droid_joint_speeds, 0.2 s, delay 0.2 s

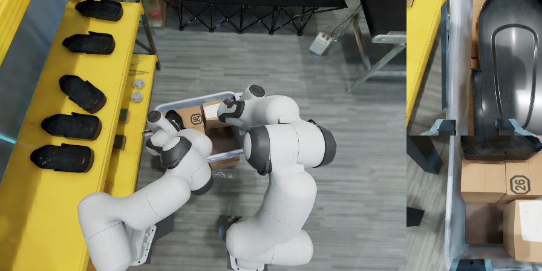R joints -1 33 6 -125 15 155 -70, 538 -191 63, -5 17 -98, 96 27 0, 0. L joints -58 75 41 -113 -94 140 78, 487 209 -113, -1 0 -100, 30 -95 -1, 32. Camera 72 -49 1120, 33 2 -94, 6 -100 0

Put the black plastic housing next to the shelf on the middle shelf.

[0.00, 0.00, 0.00, 0.00, 0.00, 0.00, 0.00, 1.00, 0.09, 0.28, -0.13, 0.26, -0.17, 0.09, -0.01, 0.58]
